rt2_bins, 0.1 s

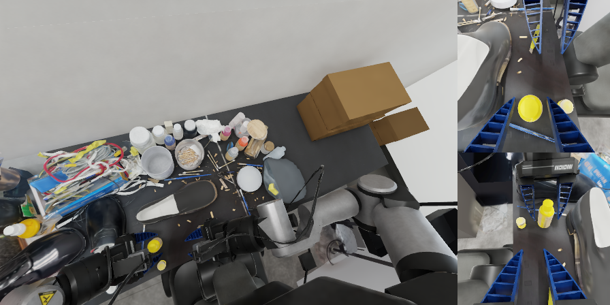R 159 90 67, 1 74 -67, 100 -3 -2, 35. L 196 191 45, 0 -71 -71, -100 0 0, 53. Camera 269 73 735, 19 -27 -94, -32 -93 20

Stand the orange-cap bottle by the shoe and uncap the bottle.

0 142 111 138 128 129 122 151 128 128 128 128 128 128 121
